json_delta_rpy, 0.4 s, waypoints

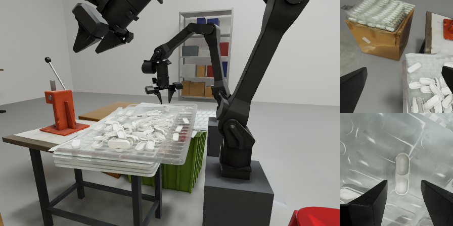R 295 -318 137, -5 -15 -99, -89 -45 11, 38. L 356 214 368, 75 1 -66, 3 -100 2, 86. Camera 67 661 339, 20 -95 -25, -98 -20 0

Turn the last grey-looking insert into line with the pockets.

{"right": {"position": {"x": -1.5, "y": -3.9, "z": -27.2}, "rotation": {"roll": 0.2, "pitch": -0.1, "yaw": -0.3}}, "left": {"position": {"x": -0.2, "y": 0.0, "z": 0.0}}}
